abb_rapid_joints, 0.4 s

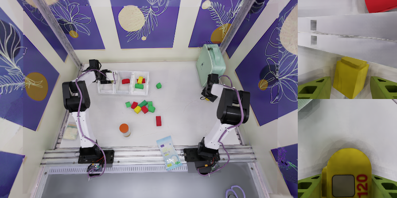R joints -13 107 62 -21 16 31, 390 -443 21, 32 -35 -88, -73 -69 1, 41. L joints 4 129 97 -24 22 92, 562 283 48, 53 -33 -78, -83 -2 -56, 39. Camera -112 -8 853, 51 0 -86, -2 -100 -1
T_ROB_R: MoveAbsJ [-12.6,106.9,62.0,-20.7,15.9,30.6], vmax, fine, tool0;
T_ROB_R: g_MoveTo 41.3;
T_ROB_L: MoveAbsJ [4.1,129.4,97.4,-23.9,22.4,92.5], vmax, fine, tool0;
T_ROB_L: g_MoveTo 39.5;

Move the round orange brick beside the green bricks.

T_ROB_R: MoveAbsJ [-12.4,106.9,62.7,-20.5,15.9,30.6], vmax, fine, tool0;
T_ROB_R: g_MoveTo 32.4;
T_ROB_L: MoveAbsJ [4.1,130.1,96.3,-23.0,22.5,92.4], vmax, fine, tool0;
T_ROB_L: g_MoveTo 38.4;
